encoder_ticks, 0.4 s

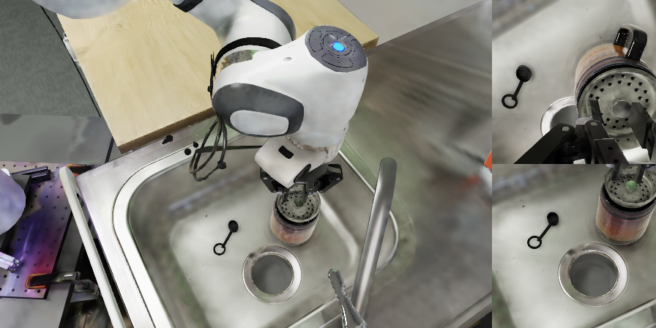R joints 9 25 -9 -109 5 132 85, 623 8 -13, -3 0 -100, 100 5 -3, 31. Camera 550 -322 610, -2 53 -85, 100 5 0
2151,2337,1944,809,2106,3552,3012,31

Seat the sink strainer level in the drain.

2144,2350,1949,810,2113,3584,3004,32
